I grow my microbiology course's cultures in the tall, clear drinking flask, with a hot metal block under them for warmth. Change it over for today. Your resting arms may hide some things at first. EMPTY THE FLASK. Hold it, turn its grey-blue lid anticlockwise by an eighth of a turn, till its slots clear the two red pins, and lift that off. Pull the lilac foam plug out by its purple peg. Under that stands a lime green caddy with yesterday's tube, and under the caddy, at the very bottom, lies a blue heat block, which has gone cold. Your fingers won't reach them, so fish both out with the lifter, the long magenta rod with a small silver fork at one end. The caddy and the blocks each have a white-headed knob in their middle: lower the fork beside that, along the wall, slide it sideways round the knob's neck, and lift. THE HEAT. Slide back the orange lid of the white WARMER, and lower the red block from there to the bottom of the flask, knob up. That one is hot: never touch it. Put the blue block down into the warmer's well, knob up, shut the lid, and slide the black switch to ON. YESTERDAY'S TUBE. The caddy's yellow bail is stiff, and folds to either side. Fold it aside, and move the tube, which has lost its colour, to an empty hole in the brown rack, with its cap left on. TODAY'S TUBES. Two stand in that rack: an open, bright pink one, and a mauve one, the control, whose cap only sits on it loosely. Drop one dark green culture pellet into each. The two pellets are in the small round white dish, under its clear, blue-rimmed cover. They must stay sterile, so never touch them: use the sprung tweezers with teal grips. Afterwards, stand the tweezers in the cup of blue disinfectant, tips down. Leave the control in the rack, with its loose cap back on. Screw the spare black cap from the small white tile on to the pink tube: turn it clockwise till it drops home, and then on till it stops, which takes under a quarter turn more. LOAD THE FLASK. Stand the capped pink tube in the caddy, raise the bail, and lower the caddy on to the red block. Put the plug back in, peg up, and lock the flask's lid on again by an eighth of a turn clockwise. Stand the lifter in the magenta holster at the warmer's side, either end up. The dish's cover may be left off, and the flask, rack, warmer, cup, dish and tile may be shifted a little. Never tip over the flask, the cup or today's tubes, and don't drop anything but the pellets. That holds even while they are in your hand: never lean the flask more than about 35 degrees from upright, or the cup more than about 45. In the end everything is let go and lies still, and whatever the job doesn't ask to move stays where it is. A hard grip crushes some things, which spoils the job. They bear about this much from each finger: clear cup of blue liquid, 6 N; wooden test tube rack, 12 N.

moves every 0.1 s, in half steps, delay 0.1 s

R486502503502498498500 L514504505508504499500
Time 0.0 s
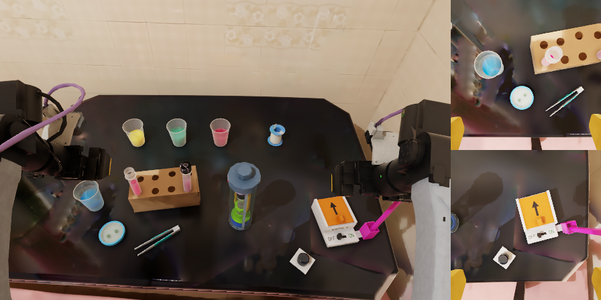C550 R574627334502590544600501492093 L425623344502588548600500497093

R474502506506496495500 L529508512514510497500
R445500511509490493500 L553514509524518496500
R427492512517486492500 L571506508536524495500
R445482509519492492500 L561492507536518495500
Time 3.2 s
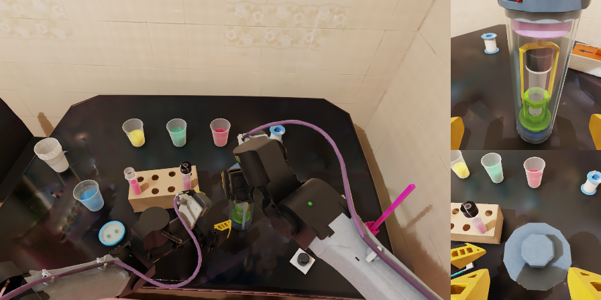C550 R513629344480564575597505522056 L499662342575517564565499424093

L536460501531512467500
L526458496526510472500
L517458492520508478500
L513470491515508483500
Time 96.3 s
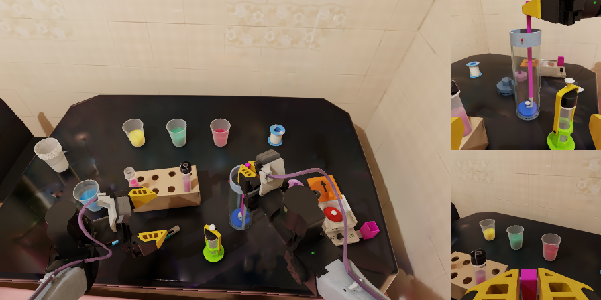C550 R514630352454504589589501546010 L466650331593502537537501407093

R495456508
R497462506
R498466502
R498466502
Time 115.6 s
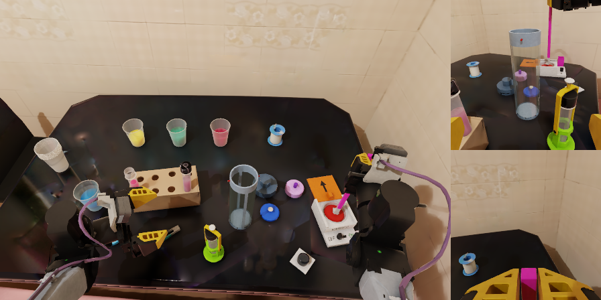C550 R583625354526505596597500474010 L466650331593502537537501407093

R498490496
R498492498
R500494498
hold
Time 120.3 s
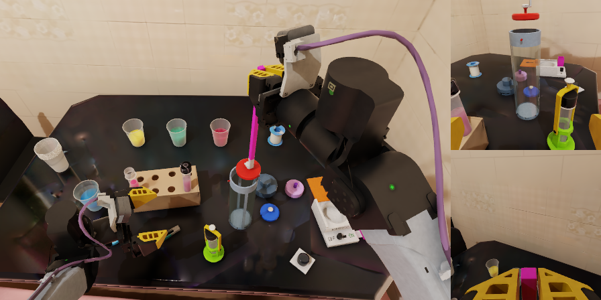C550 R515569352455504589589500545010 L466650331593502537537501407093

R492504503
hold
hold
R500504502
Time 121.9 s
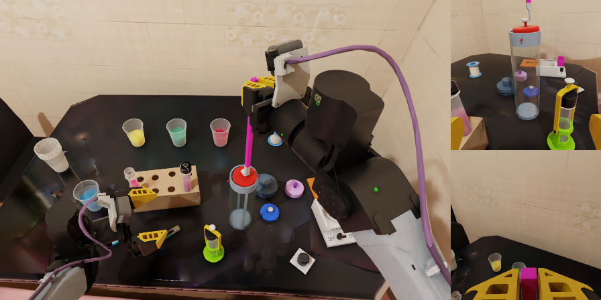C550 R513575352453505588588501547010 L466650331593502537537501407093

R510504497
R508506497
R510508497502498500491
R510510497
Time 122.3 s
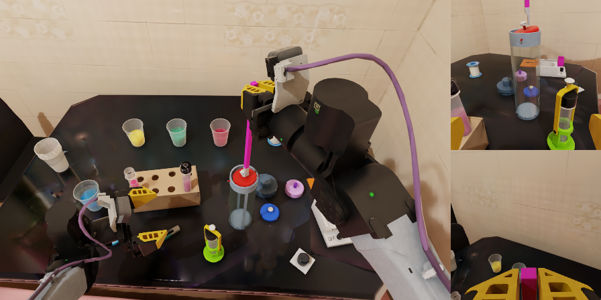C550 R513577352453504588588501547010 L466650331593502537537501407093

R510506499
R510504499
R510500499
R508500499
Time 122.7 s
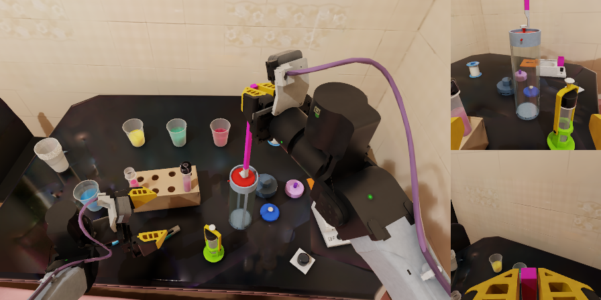C550 R514578352453504588588501547010 L466650331593502537537501407093

R508498499
R510498497
R508498497
R504498496
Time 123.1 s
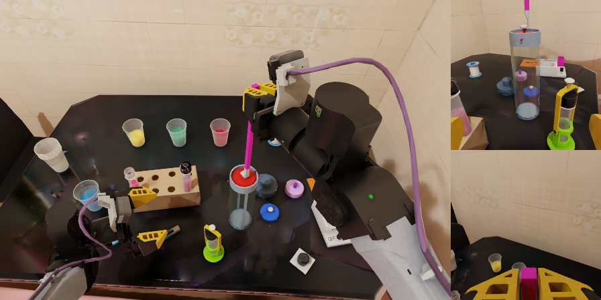C550 R514577352453504588588501547010 L466650331593502537537501407093

hold
hold
hold
R500504502
R500504502
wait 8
R500512502
R502520502502502502491
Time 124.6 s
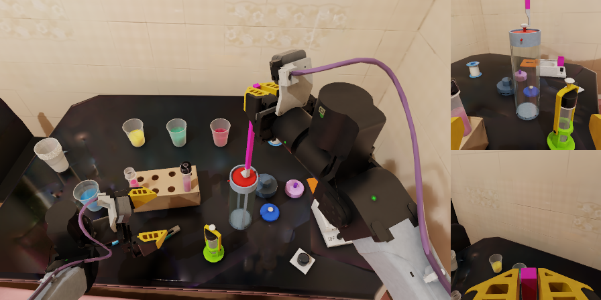C550 R514578352452504588588501548010 L466650331593502537537501407093

R504546502
R506556499508502503492
R508560497510502505492
R508558497512502505492
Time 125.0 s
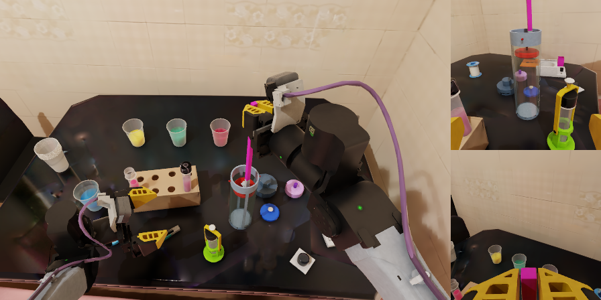C550 R515591352452507588588501548010 L466650331593502537537501407093

R506528497513502507492
R504528500513502507492
R504532500513502507492
R506524497513502507492
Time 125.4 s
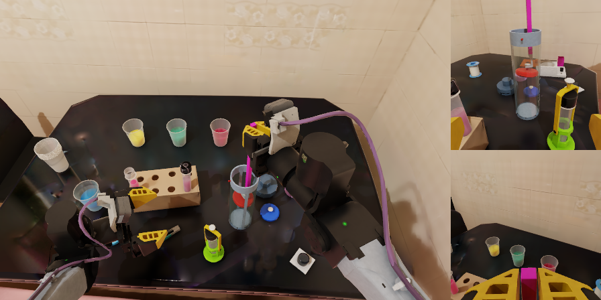C550 R515605352452507588588501548010 L466650331593502537537501407093

R506528499513502507492
R506528499515502509491
R504518498515502507491
R502526500513502507491
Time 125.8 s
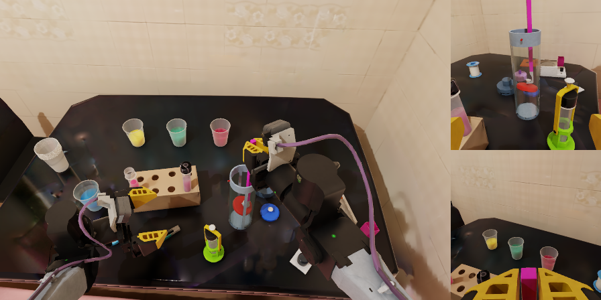C550 R516615352453507588588501547010 L466650331593502537537501407093

R502532502513502507492
R502532502510502505492
R502532504508502505492
R503530508508502505492
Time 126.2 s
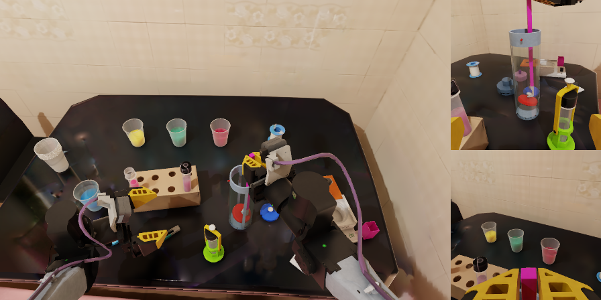C550 R516624352453506588588501547010 L466650331593502537537501407093

R501536512504502504492
R497536514
R497526514502502502492
R499528514500504500492
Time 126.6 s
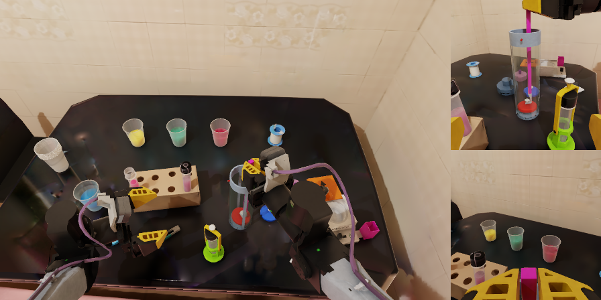C550 R515630352452505587588501548010 L466650331593502537537501407093

R501516512
R503508512
R505506510
R505506510
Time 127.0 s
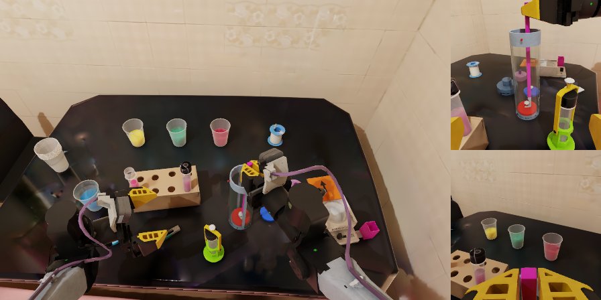C550 R515631352452505587588502548010 L466650331593502537537501407093

R503506510
R503506510
R506508505
R508512501
R511518491498506498492
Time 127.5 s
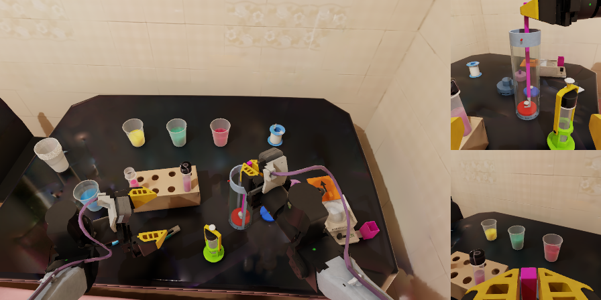C550 R515631353452504587588502548009 L466650331593502537537501407093

R515524485494506497492
R518524478494506495492
R520524474492504495492
R516506481494504495492
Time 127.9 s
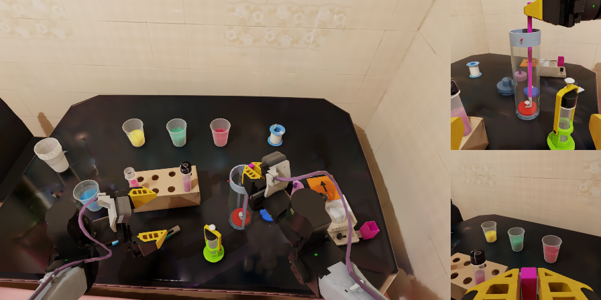C550 R516631350452501588588502548009 L466650331593502537537501407093

R515488487495504494492
R511490493494504495492
R508492497491504493492
R506490499489504493492
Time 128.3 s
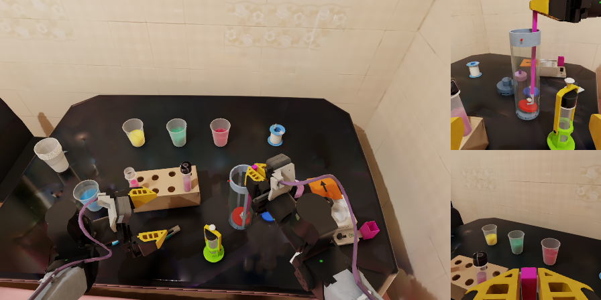C550 R517628349453499588588502547009 L466650331593502537537501407093

R504488502489502493492
R502476502492502495492
R498464502494500495492
R496470504496500496492
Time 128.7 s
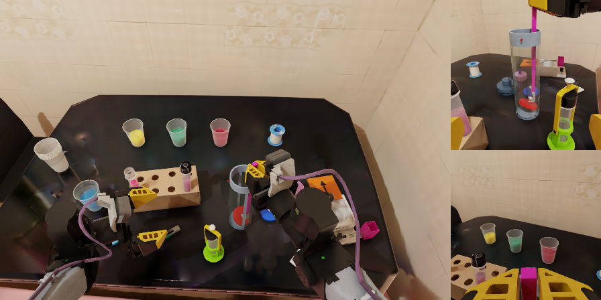C550 R517627350453503588589502546010 L466650331593502537537501407093

R495478506496500496492
R496484504
R496484504
R498484500
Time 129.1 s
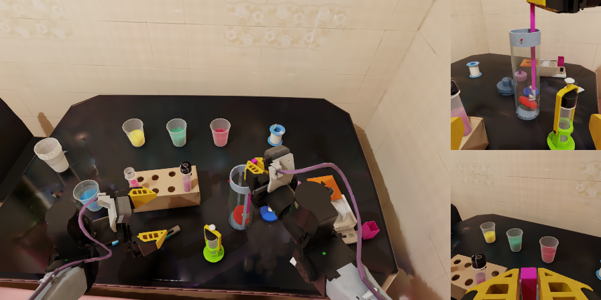C550 R517626350454504588589502546010 L466650331593502537537501407093

R498484500
R498484500
R498484500
R498486500
R498488498
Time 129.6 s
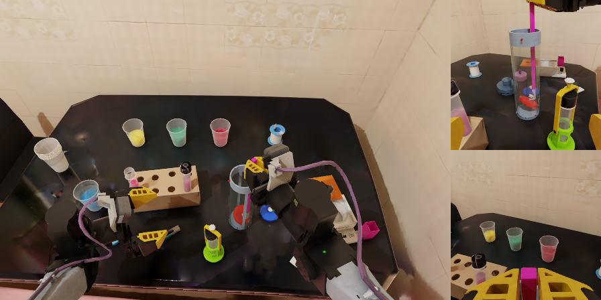C550 R517625351454506588589502546010 L466650331593502537537501407093

R500492498
R500494500
R502494500
R500494500
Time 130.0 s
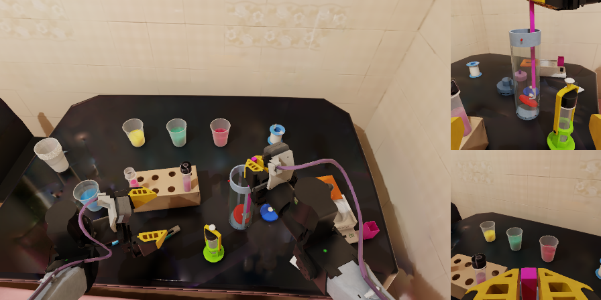C550 R517624351454506588589502546009 L466650331593502537537501407093

R500494500
R502494500
R502494500
R502494500
R500496498
R500496500
R502496500
R502496500
R502496500
R500496498
R500496500
R500496500
R502496500
R494492501506500501492
R488488501508500501492
R490488501508500501492
R488494503
R487502507
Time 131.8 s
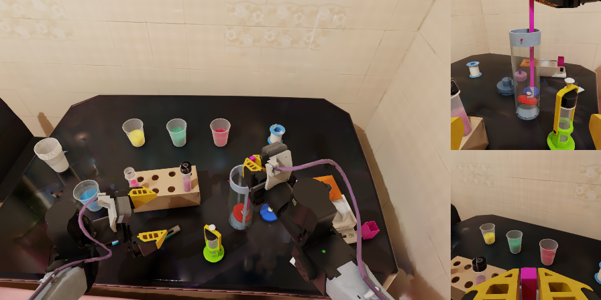C550 R516623350454504589589499546009 L466650331593502537537501407093

R485510507
R481518510496498502492
R483522508494496503492
R484520505492496503492
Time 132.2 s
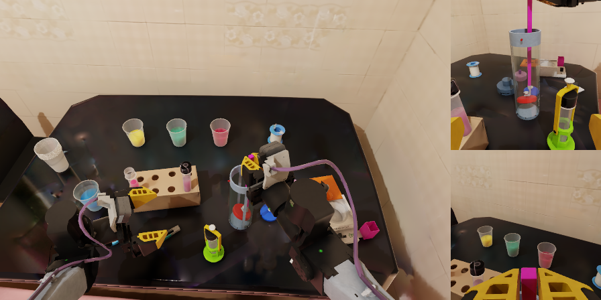C550 R515623351455503589589497545009 L466650331593502537537501407093

R488518505494496503492
R488518503494496505492
R488518503494496505492
R488518505494496503492
R490516503494496505492
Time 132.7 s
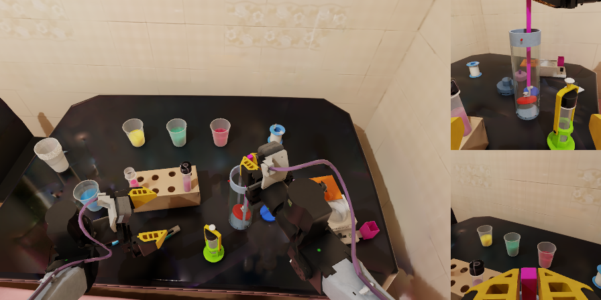C550 R515623352455503589589497545009 L466650331593502537537501407093

R492512501494496505492
R494506497496496504492
R494504497496496504492
R494504497496496504492
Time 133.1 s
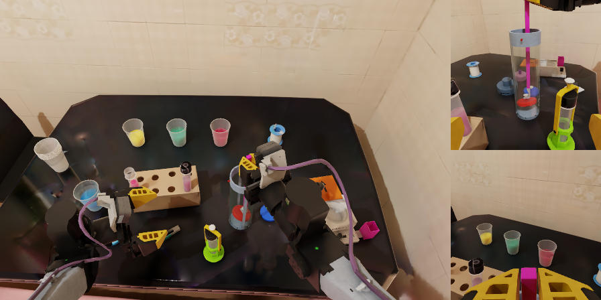C550 R514624352455504589589498545010 L466650331593502537537501407093

R494504497
R494504497
R496504496
R496504498
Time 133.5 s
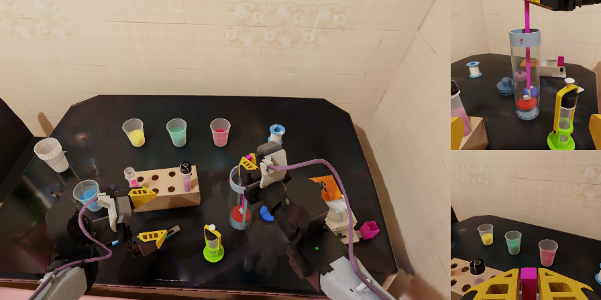C550 R514624352455504589589500545010 L466650331593502537537501407093

R498504498
R498504498
R500504500
R500504500
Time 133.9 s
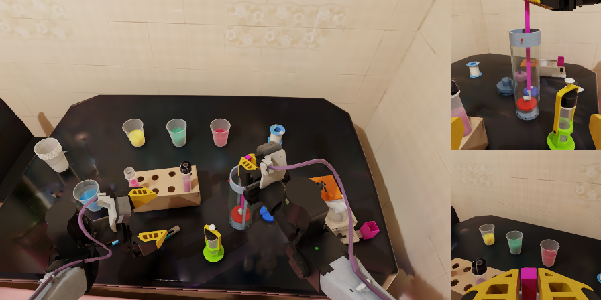C550 R514624352455504589589500545010 L466650331593502537537501407093

hold
R500504500
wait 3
R502504500
hold
R500518502498500498491
R498534502496500496491
R496538504
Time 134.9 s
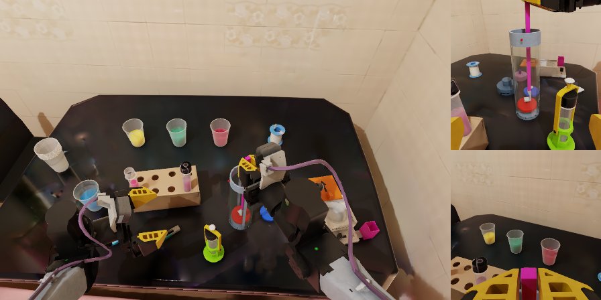C550 R514627352454506589589500546010 L466650331593502537537501407093

R497532506
R497520508
R495510508500500500491
R497504506
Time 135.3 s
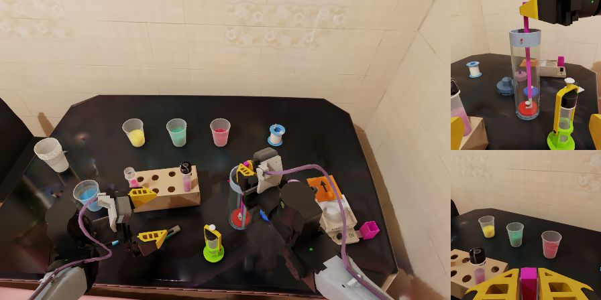C550 R513631353454507589589500546010 L466650331593502537537501407093

R498504502
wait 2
R500504502
hold
R500506498
R502508496
R507514487
R510520479496500496491
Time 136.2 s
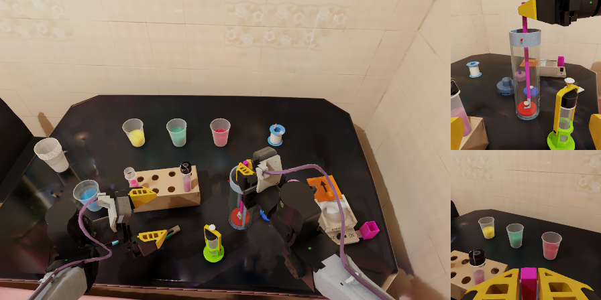C550 R513631353454506589589500546010 L466650331593502537537501407093

R514520473496500496491
R516520471494500495491
R514502477496500496491
R511482483498500498491
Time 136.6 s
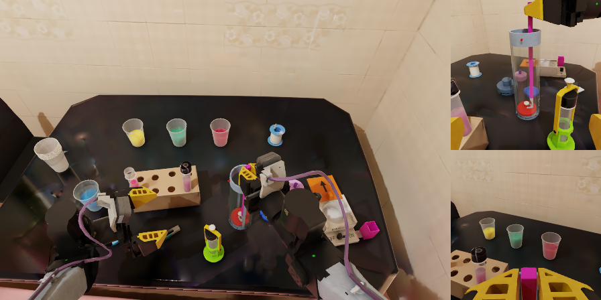C550 R515631350454505589589500546010 L466650331593502537537501407093

R507480489
R505476494
R504470496498500498491
R502464498
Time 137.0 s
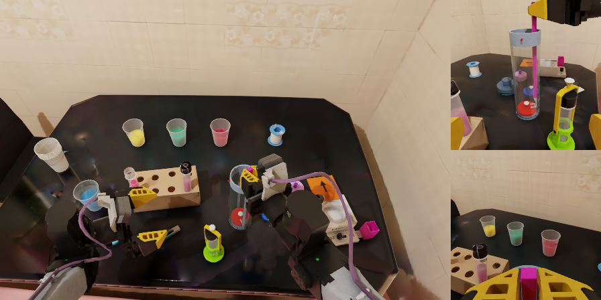C550 R515631349454507589589500546010 L466650331593502537537501407093

R502450500
R500440502
R498452504
R499468506
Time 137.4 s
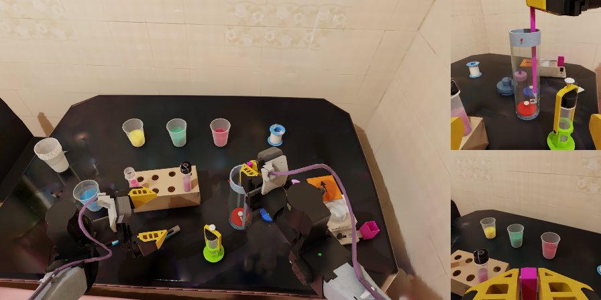C550 R515625350454506589589500546010 L466650331593502537537501407093

R498488504
R498494502
R500490500
R500486500
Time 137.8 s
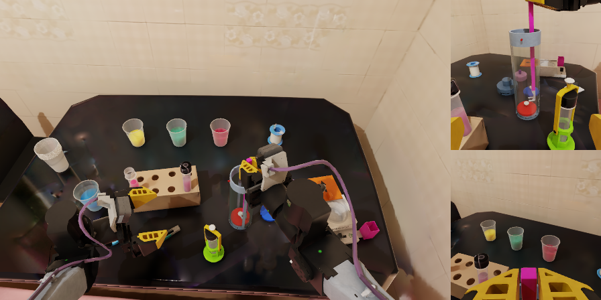C550 R514625350454507589589500546010 L466650331593502537537501407093

R500486500
R500486500
R500488500
R502490500
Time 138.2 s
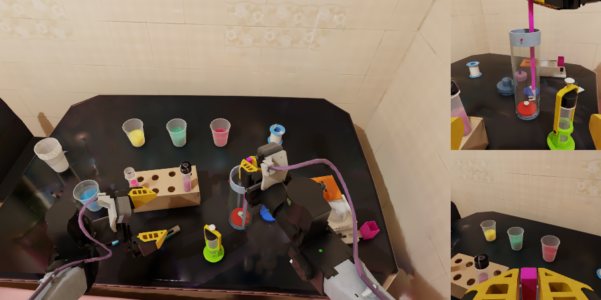C550 R514624350454507589589500546010 L466650331593502537537501407093

R502496500
hold
hold
R500496498
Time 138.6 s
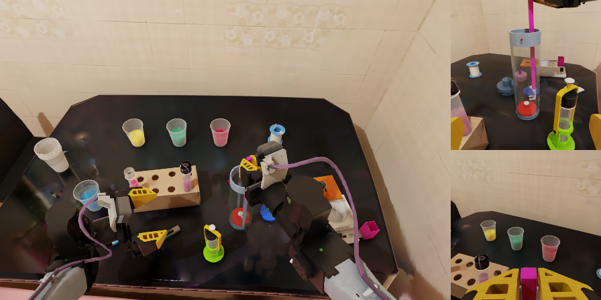C550 R514624350454508589589500546010 L466650331593502537537501407093

R500496500
R502496500
R500486500500500498491
R500476500498500498491
R498448500
R498430502
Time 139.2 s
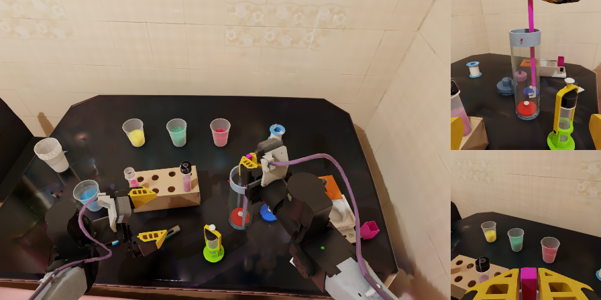C550 R514619351454507589589500546010 L466650331593502537537501407093

R498410500
R498400500494500497491
R498404500490500495491
R498412502485500493491
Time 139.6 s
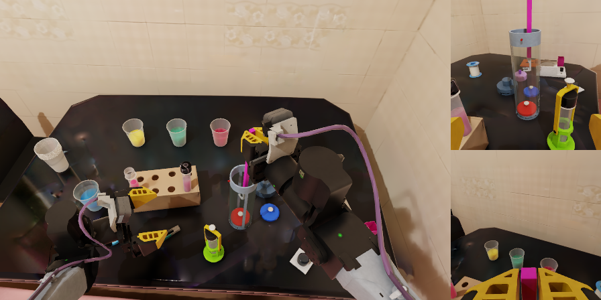C550 R514595350454501589589500546010 L466650331593502537537501407093

R498422502483500491491
R496424502483500491491
R502428496483500491491
R507426491485502491491
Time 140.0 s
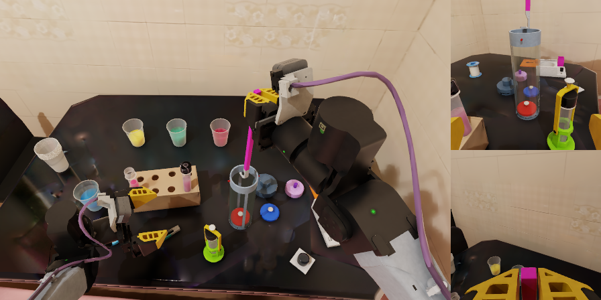C550 R515572349454500589589500546010 L466650331593502537537501407093

R530472475485506491491
R547518464483508491491
R555556461481512492491
R564574468488516495491
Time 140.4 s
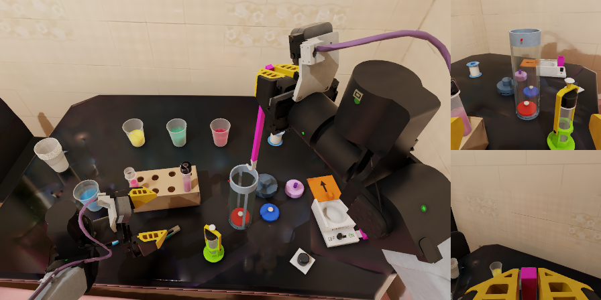C550 R520564342456502590590500544010 L466650331593502537537501407093

R567582480494518499491
R558580493498518498491
R545572508502518502491
R535566515506514501491
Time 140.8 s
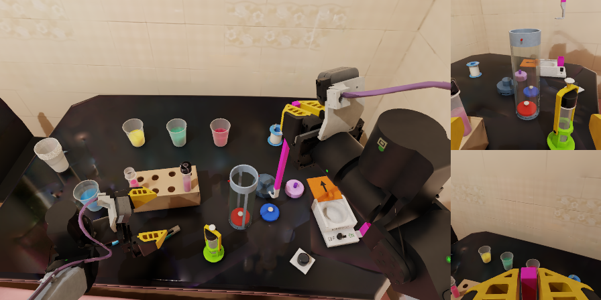C550 R529577337463507593593500537010 L466650331593502537537501407093

R538572519506516501491
R538572523508516503491
R532570523510514503491
R530568525510514503491
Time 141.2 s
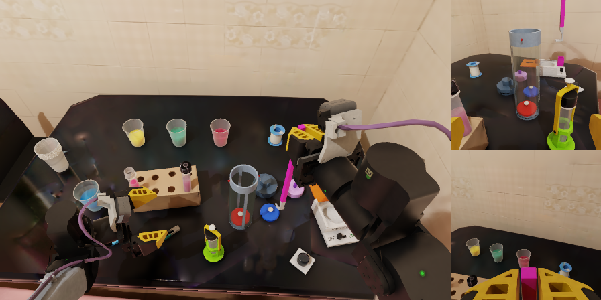C550 R535592339470508595595500530010 L466650331593502537537501407093

R523568532510512503491
R519568534510510503491
R515570537510508503491
R515544529510508503491
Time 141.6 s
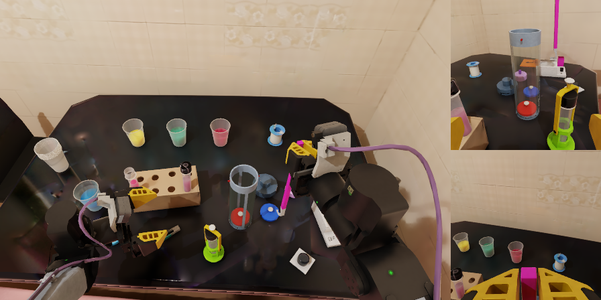C550 R537606344474510596597500526010 L466650331593502537537501407093

R508542527512506503491
R503544530512504503491
R501564536508504501491
R503572534
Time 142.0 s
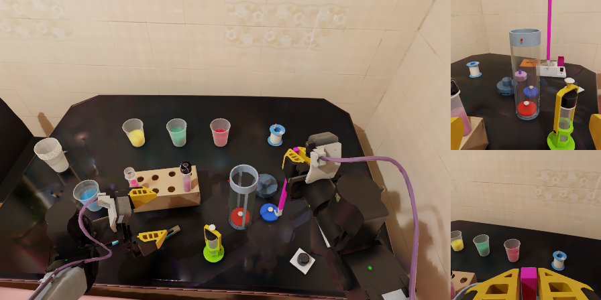C550 R537614347475508596597500526010 L466650331593502537537501407093

R504562528504504502491
R506542520506504501491
R507532513506504501491
R509532511506504501491
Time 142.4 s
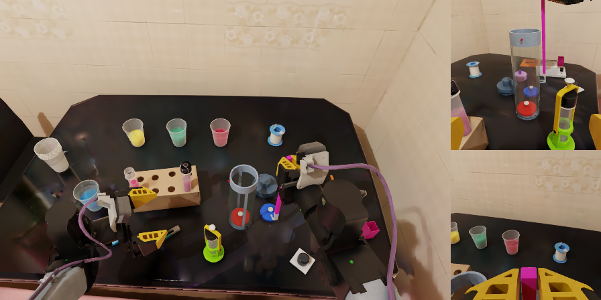C550 R536623350475509596597500526010 L466650331593502537537501407093

R509540509
R509540509
R509530509
R507522511506504501491
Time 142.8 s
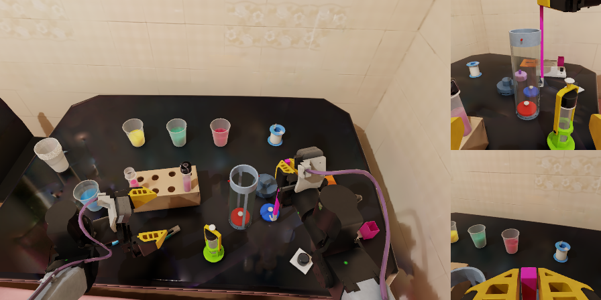C550 R536627351475508596597500526010 L466650331593502537537501407093

R507522513
R507528513502504500491
R507530513498504500491
R507526511
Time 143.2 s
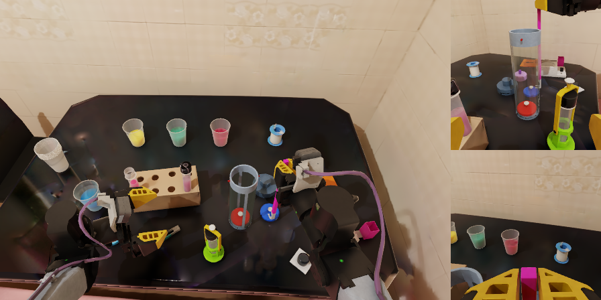C550 R535628352475507596597500526010 L466650331593502537537501407093

R509524507
R508520505
R510518503
R510520503
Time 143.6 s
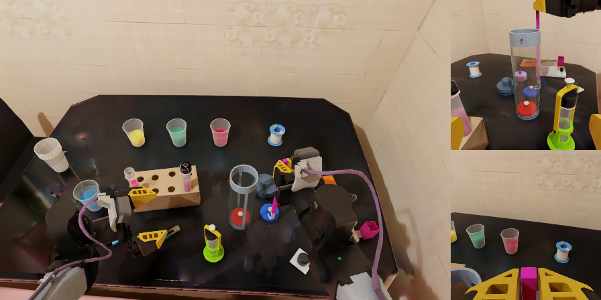C550 R535629353475508596597500526010 L466650331593502537537501407093

R510520503
R508518503
R506508503
hold
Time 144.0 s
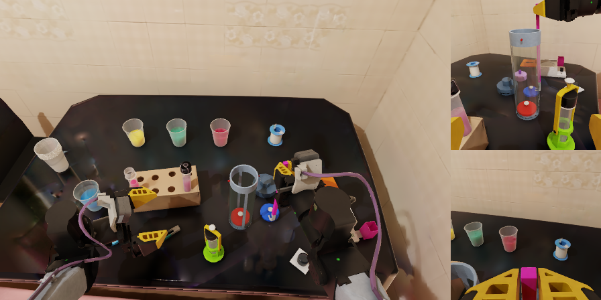C550 R536632353475508597597500525010 L466650331593502537537501407093

hold
hold
hold
R500504500
